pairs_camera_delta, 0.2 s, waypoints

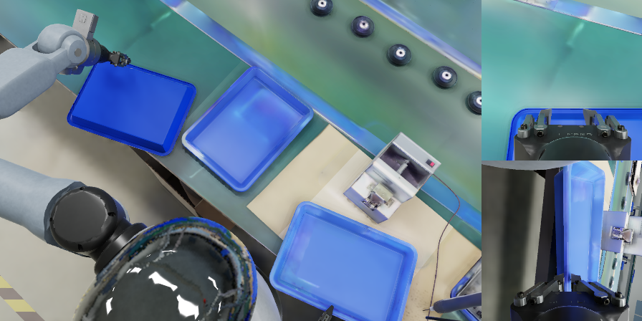R 221 369 976, 58 -49 65, 20 -69 -70, 9. L -353 -302 1170, 15 -16 98, 94 32 -10, 49. Camera 1093, 0 -30 -95

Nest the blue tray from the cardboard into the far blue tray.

R: position x=+1 y=-7 z=-16 rotation rx=+0.4 ry=+0.3 rz=-0.1 grip=-9 | L: position x=+1 y=+0 z=-1 rotation rx=+0.4 ry=+0.4 rz=+0.1 grip=+1
